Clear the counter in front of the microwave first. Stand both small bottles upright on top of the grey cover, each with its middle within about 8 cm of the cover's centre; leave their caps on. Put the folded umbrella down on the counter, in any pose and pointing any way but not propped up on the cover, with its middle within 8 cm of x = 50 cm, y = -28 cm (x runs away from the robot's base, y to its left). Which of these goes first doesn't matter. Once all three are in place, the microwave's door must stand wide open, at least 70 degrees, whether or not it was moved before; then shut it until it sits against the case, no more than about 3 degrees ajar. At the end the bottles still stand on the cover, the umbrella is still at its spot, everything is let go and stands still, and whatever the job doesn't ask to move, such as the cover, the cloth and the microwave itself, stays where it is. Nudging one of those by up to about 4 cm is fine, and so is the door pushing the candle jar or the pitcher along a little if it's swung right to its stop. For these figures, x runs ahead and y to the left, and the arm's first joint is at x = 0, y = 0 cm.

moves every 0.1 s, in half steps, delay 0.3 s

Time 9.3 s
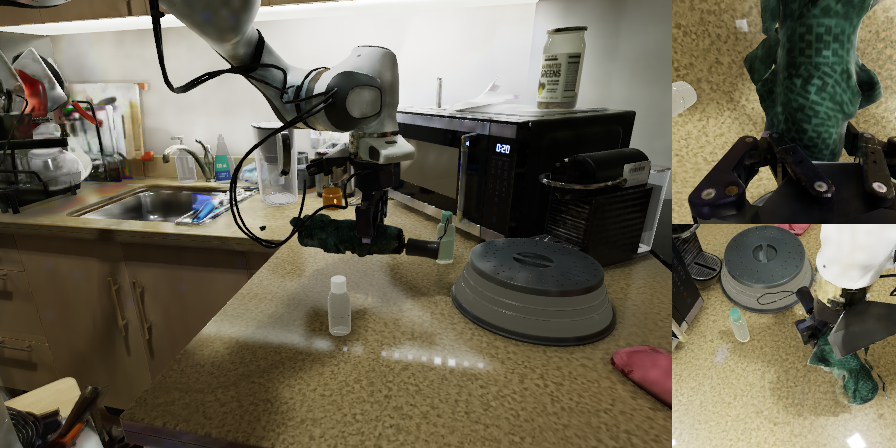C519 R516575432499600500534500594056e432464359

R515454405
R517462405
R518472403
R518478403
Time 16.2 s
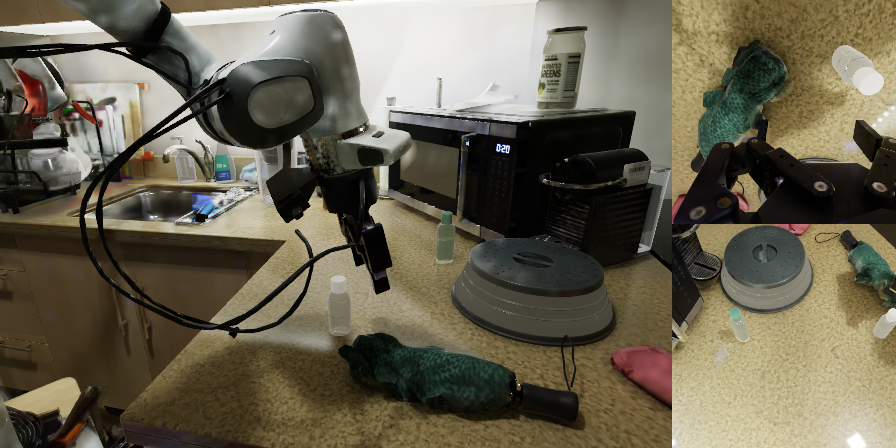C519 R509566386523597507470500595084e400451333

R463486518505484495500
R469488517505486495500
R470490520505486495500
R470490520505488497500
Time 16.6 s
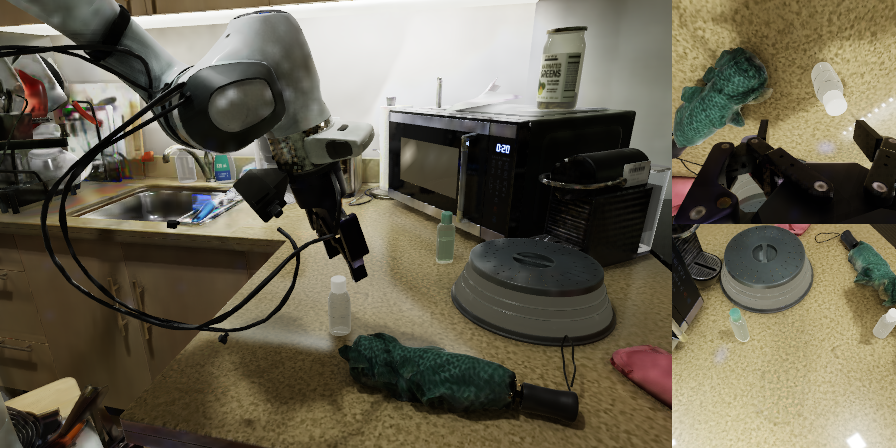C519 R502565390527596511458501591084e394451330

R471490518507490498500
R473490516507490498500
R475490517507490498500
R476490513505492497500
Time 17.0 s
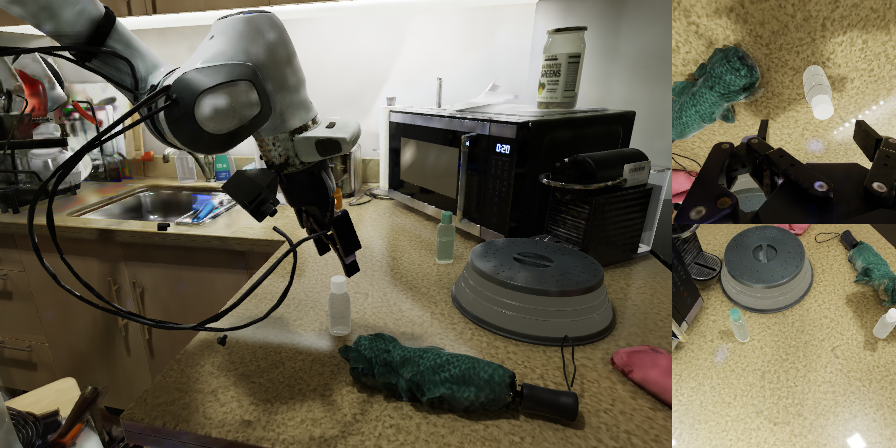C519 R499564392528595513452501588084e391451328

R481492510504494499500
R486492507
R490492506
R493494504
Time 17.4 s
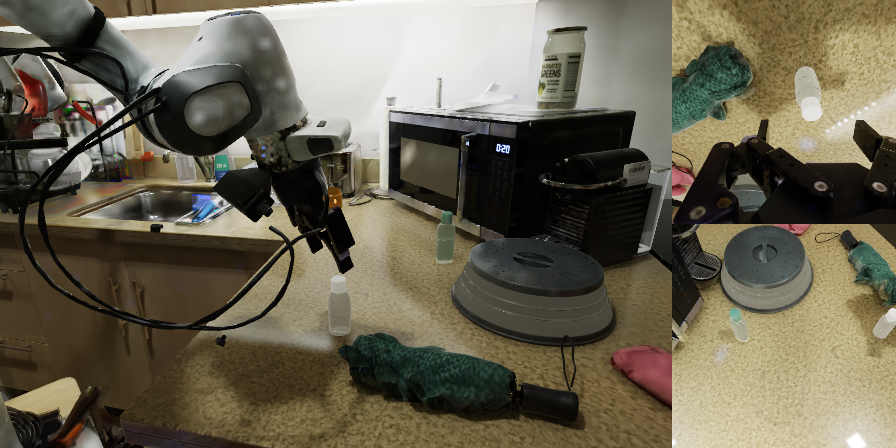C519 R497564394529594516448501586084e390451327

R493494504
R493494504
R493494502
R494496501
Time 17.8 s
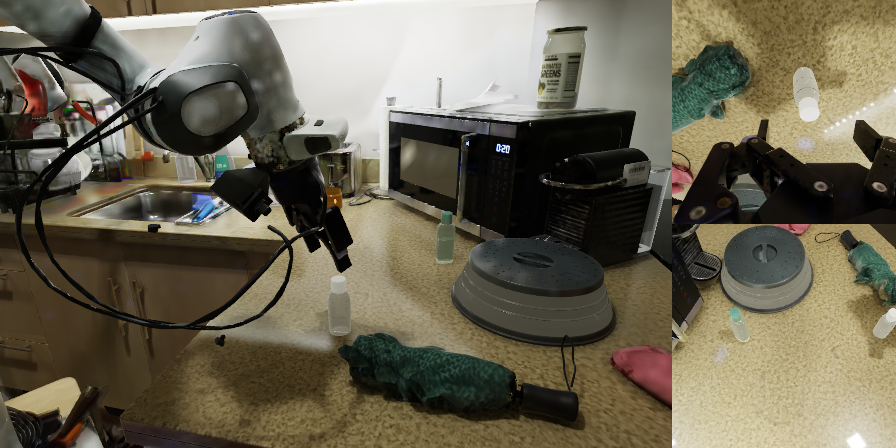C519 R496564394529594516448501585084e389451326

R496498499
hold
hold
hold
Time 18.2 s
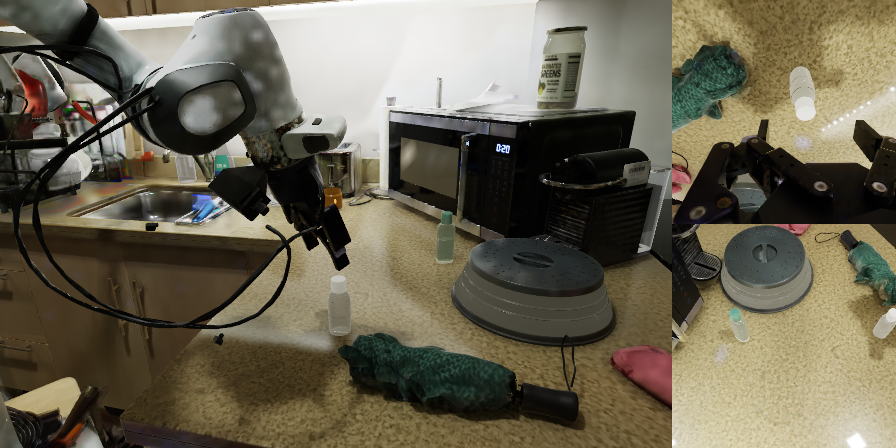C519 R495563394529594518447500585084e389451325

hold
hold
R507522504500500500476
R512538509500500500476
R516550510500500500479
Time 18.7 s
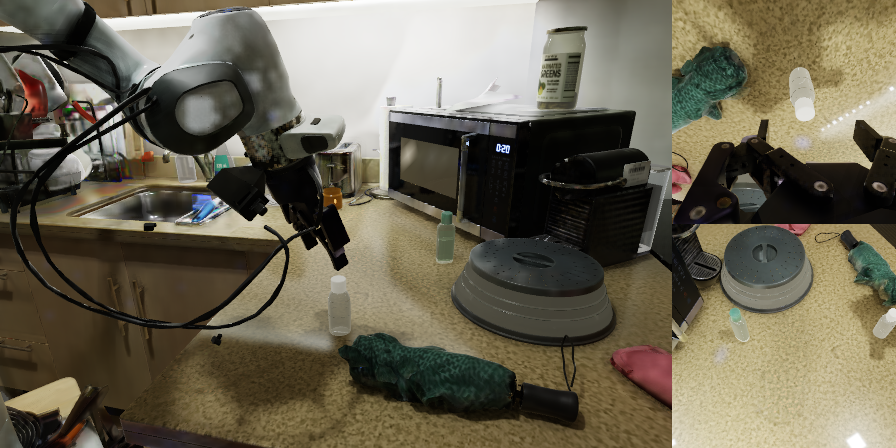C519 R495563394528594518447500585084e389451325

R516546510500500500490
R518544511
R518538513
R518534513
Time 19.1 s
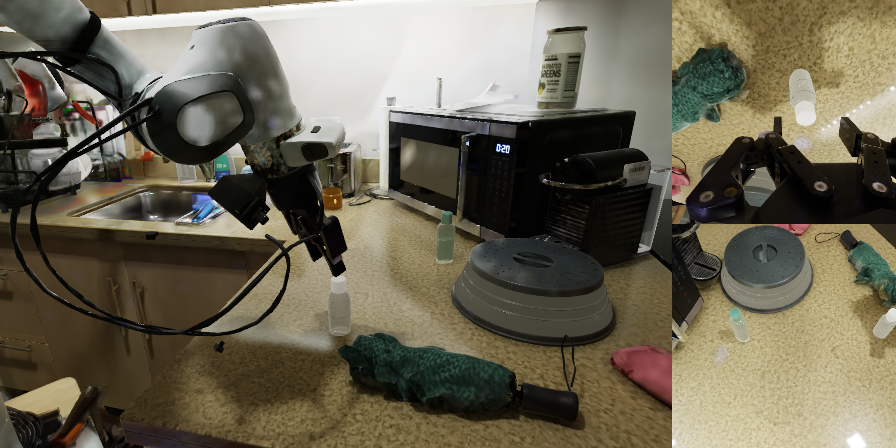C519 R496567394529594518447500585059e391451327

R516532512
R516530510
R516528510
R518528511
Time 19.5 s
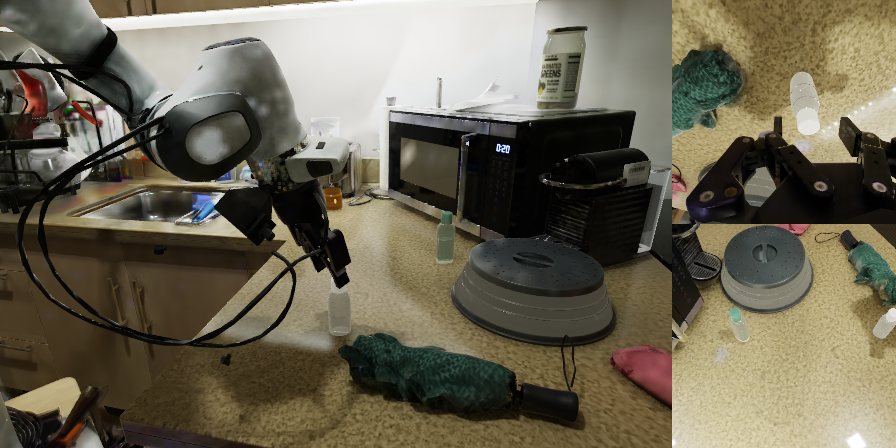C519 R497571395529594518447500585060e395451329

R516524512
R516520512
R514514510
R514508510
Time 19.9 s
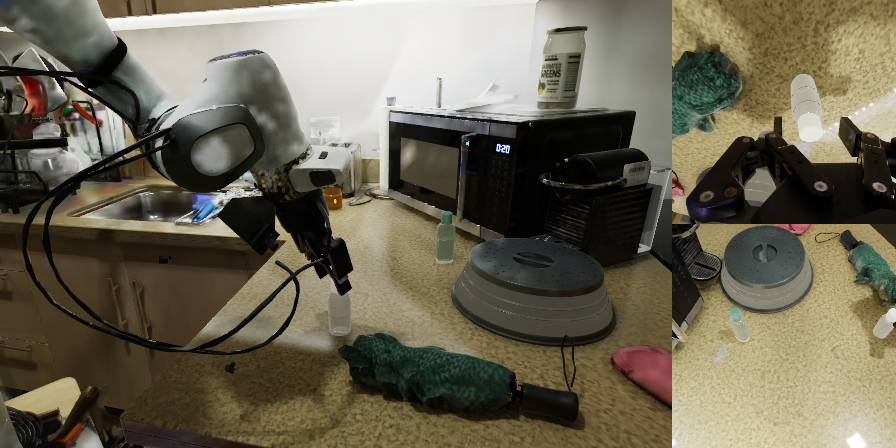C519 R497574395529594518448500585060e397451331

R514506510
R514506510
R512506509
R512506509
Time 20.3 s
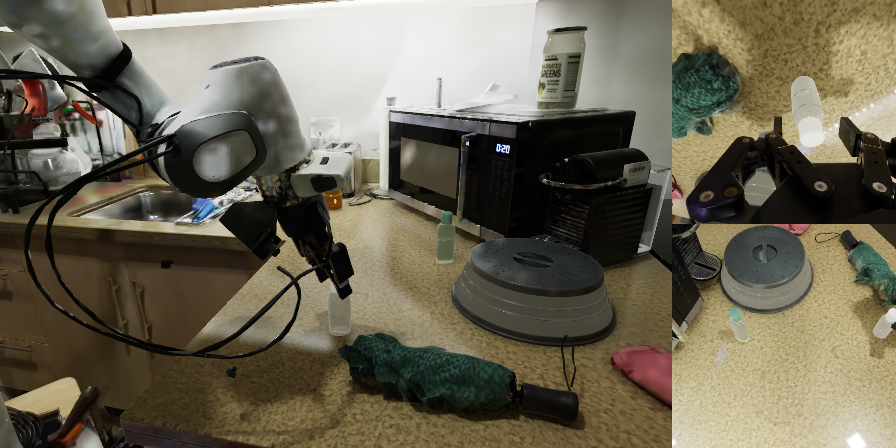C519 R498575396529594518448500585060e399451332

R509506506
R505504503
hold
hold
hold
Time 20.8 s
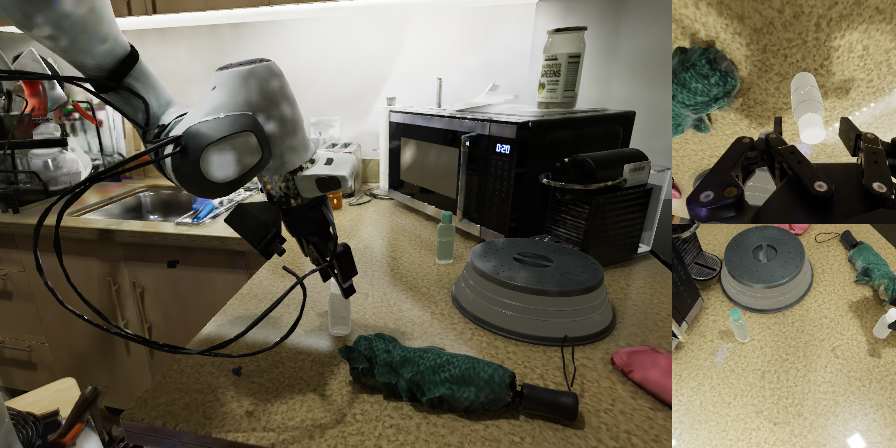C519 R499576397529594518447500585060e401451333

R498496500
R498496500
R498496500
R498496500
R498496500
R498496500
R498496500
R497496497500500500460
R497496497500500500460
R497498497500500500460
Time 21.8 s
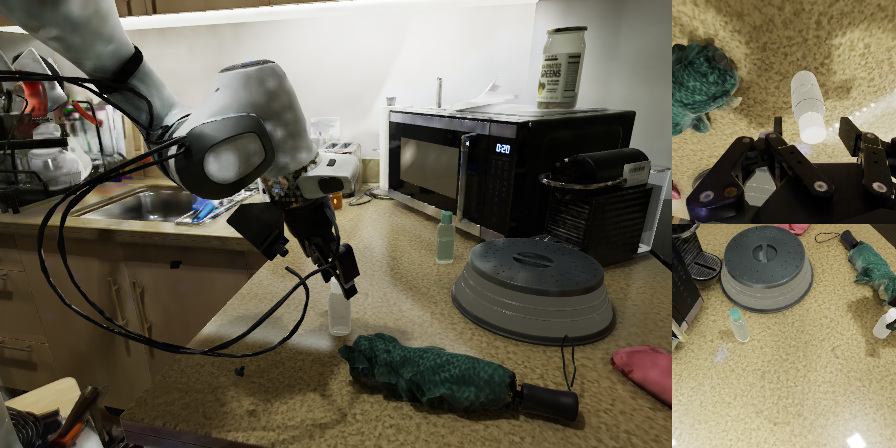C519 R499576397529594518447500585060e401451334

R497498497500500502460
R497500497500500502464
R495500497500500502474
R499478498498500501475
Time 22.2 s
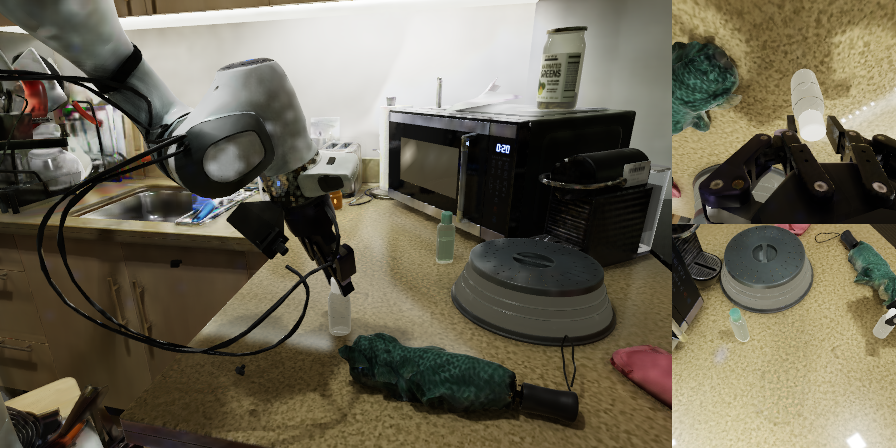C519 R500576397529594518447500585031e401451334

R500454498498500501475
R523436499500500502475
R545426503
R567436504
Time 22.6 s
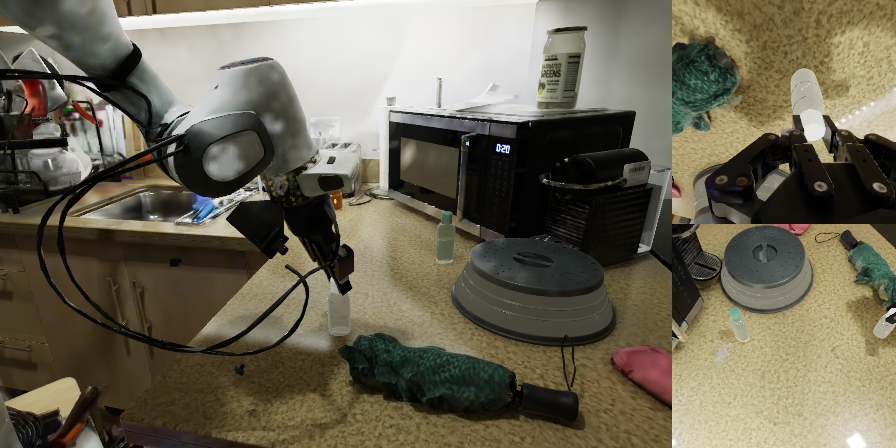C519 R499574397528594518448499585025e400451333

R581450506
R591464508
R596474511
R601482515
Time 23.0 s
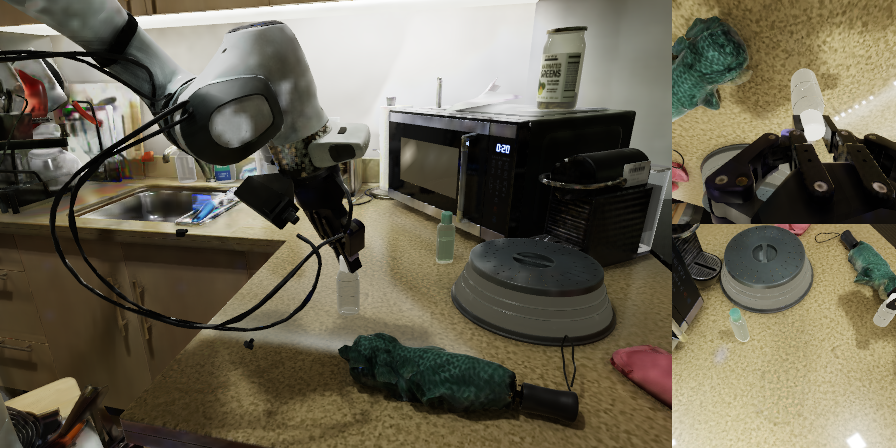C519 R506563397529594519448499585025e398451331

R605486516
R607486516
R608486514
R610486515
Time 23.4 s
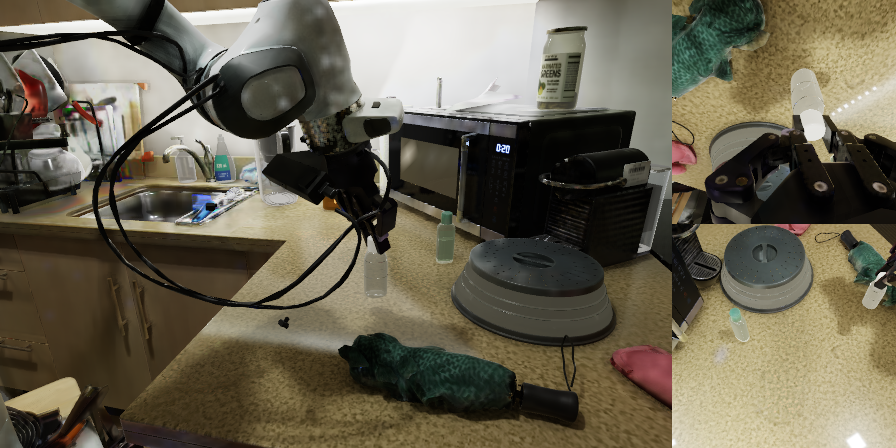C519 R516558397529594520448499585025e402451332

R610486513
R611486511
R611488509
R613490509
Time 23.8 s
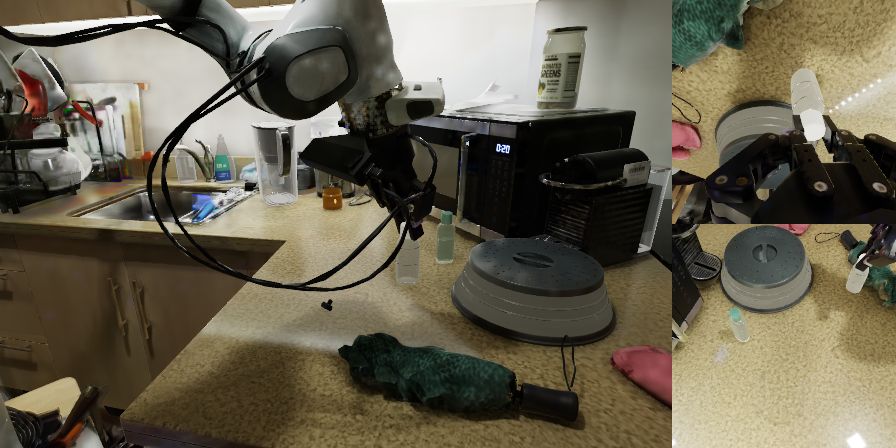C519 R530553398529594520447498585025e411452337

R615494510
R617500510
R619506511
R619512511
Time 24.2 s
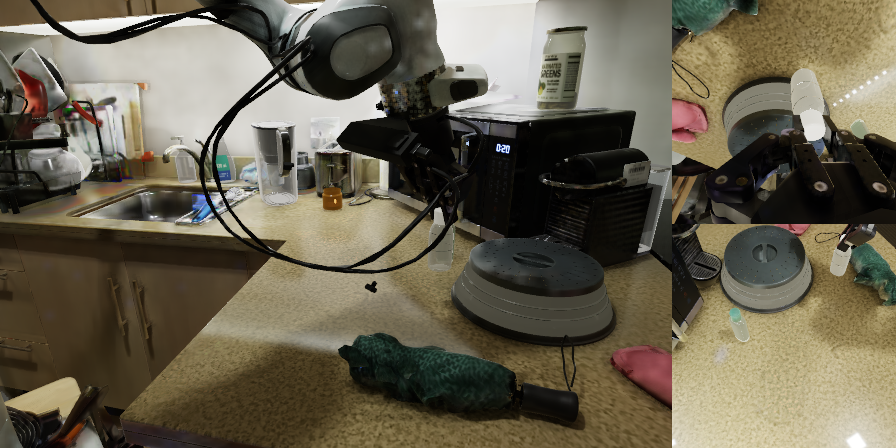C519 R543548399529594520447499585025e419455342

R621518511
R621520509
R621522509
R595524507
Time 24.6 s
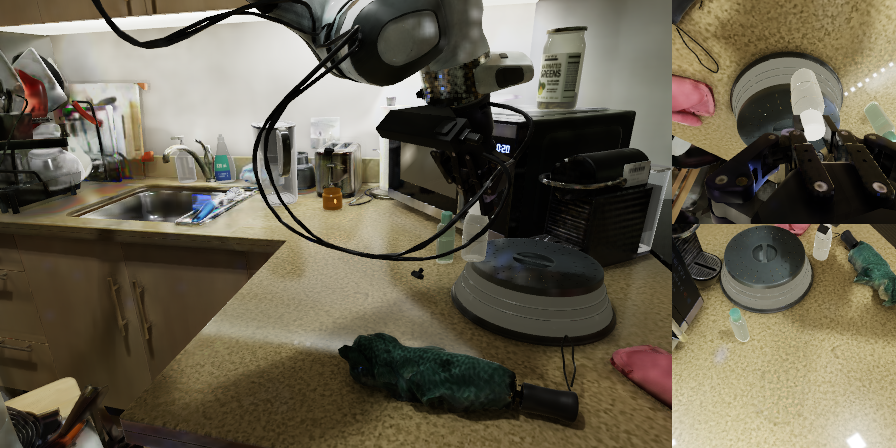C519 R554545400529594520447499585025e427458346

R589528507
R579532507
R575530506
R563530505
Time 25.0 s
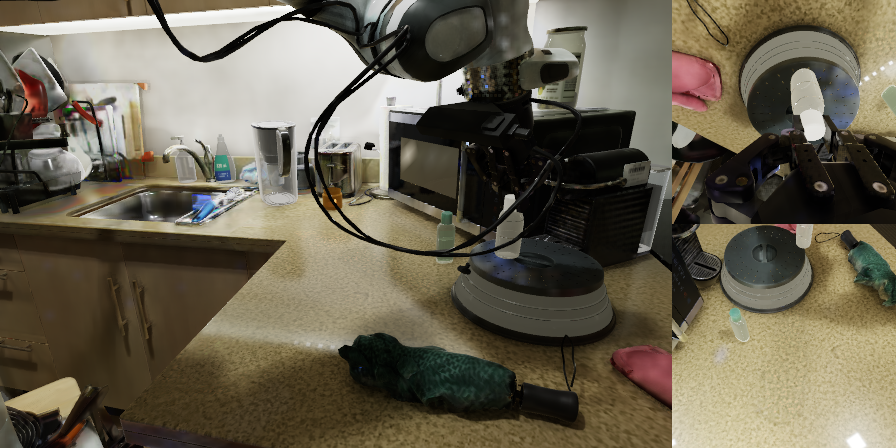C519 R567545401529594519447499585025e436464350

R553538503
R541544502
R534548502
R531546501
